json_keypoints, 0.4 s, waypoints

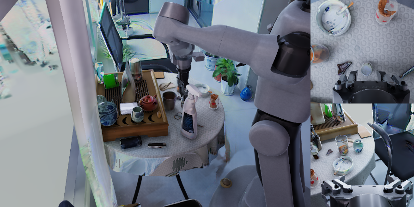R 316 -322 158, 73 27 -63, 33 -94 -2, 97. L 444 -12 54, -1 -9 -100, -79 61 -5, 46. Camera -102 963 867, 47 -64 -61, -81 -59 -1
{"right": {"points": [228.3, -354.5, 233.4, 296.1, -267.2, 158.5, 335.1, -377.7, 156.6]}, "left": {"points": [444.7, -1.3, 174.0, 418.0, 8.2, 52.9, 469.7, -31.9, 56.0]}}

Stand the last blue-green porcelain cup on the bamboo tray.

{"right": {"points": [281.5, -359.1, 249.6, 329.8, -269.6, 163.7, 381.5, -372.5, 162.7]}, "left": {"points": [443.9, 2.8, 228.8, 416.7, 12.6, 107.6, 469.6, -28.5, 111.0]}}
